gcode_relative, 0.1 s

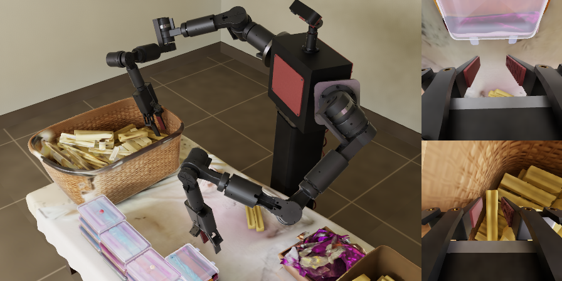R 462 -278 149, -29 7 -95, 71 69 -16, 39. L 459 365 73, -24 -9 -97, 36 -93 0, 54. Camera 865 1472 1313, -28 -78 -56, -94 34 0

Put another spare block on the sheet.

T1 G91 G1 X0.2 Y0.0 Z-5.4 A0.0 B0.0 C0.0 S39.0
T2 G91 G1 X0.0 Y0.0 Z0.0 A0.0 B0.0 C0.0 S56.4
